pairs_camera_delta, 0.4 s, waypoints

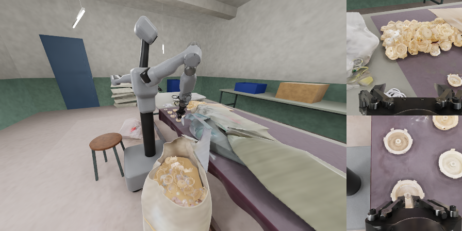R 58 40 1102, -15 73 67, 92 -14 36, 11. L -158 -345 1506, 80 56 19, -1 34 -94, 88. Camera 471, 1 -93 -37

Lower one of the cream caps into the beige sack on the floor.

R: position x=+1 y=-39 z=-15 grip=-5
